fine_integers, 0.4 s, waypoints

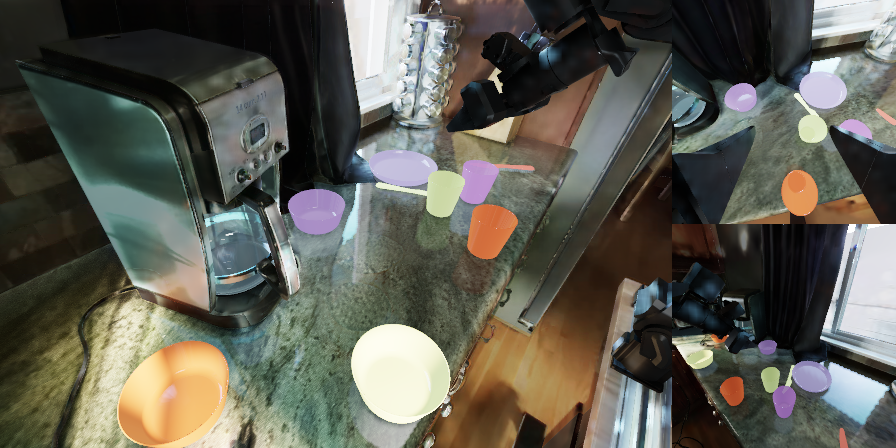R 373 -15 236, 70 -9 -71, -16 -99 -4, 86. Camera 185 539 428, 52 -60 -61, -75 -66 1
37261,-1453,23644,28662,-2618,11956,8591

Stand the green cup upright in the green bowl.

39807,-7067,9734,26926,-8680,8642,8600
